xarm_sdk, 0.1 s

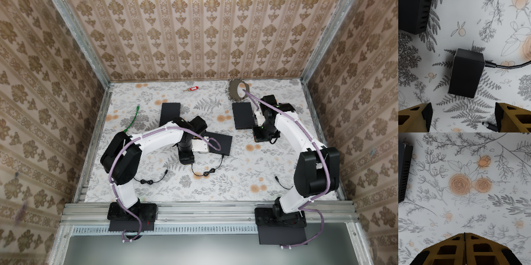R 304 -232 123, 11 8 -99, 18 -98 -5, 0. L 247 90 71, 5 3 -100, -98 -19 -6, 55. Camera -161 -9 975, 50 5 -86, 4 -100 -3
right.set_servo_cartesian([304.0, -231.7, 123.2, -176.8, -6.8, 10.3])
right.set_gripper_position(0)
left.set_servo_cartesian([247.2, 90.3, 70.8, -176.7, 1.2, -78.8])
left.set_gripper_position(506)

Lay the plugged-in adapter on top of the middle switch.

left.set_servo_cartesian([249.1, 90.3, 55.2, -176.3, 1.2, -87.7])
left.set_gripper_position(512)
